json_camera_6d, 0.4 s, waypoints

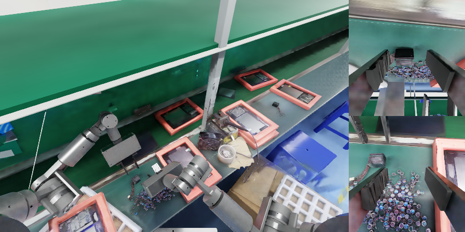R -92 270 783, -39 17 90, 79 -44 43, 50. L -215 268 839, 30 88 36, 79 -44 43, 49. Base. Camera 842, 1 -69 -72
{"right": {"position": [-0.092, 0.270, 0.783], "rotation": [-0.468, -0.883, -0.042, 0.791, -0.440, 0.426], "gripper": 0.050}, "left": {"position": [-0.215, 0.268, 0.839], "rotation": [-0.539, -0.150, 0.829, 0.786, -0.444, 0.430], "gripper": 0.049}, "base": [0.000, 0.000, 0.000]}

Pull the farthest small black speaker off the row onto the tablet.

{"right": {"position": [-0.153, 0.309, 0.792], "rotation": [-0.464, -0.884, -0.052, 0.787, -0.439, 0.433], "gripper": 0.050}, "left": {"position": [-0.215, 0.268, 0.839], "rotation": [-0.539, -0.150, 0.829, 0.786, -0.444, 0.430], "gripper": 0.048}, "base": [0.000, 0.000, 0.000]}
